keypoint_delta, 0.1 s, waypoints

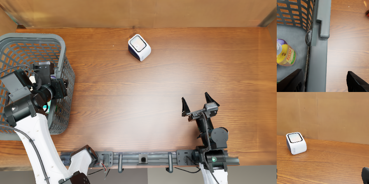R 242 697 216, -21 0 98, 98 -1 21, 98. L -305 632 258, 7 75 66, 99 -13 5, 49. Camera 896, 0 95 33, 100 0 0

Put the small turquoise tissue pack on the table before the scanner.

R500500500 L486439501493510494483494502
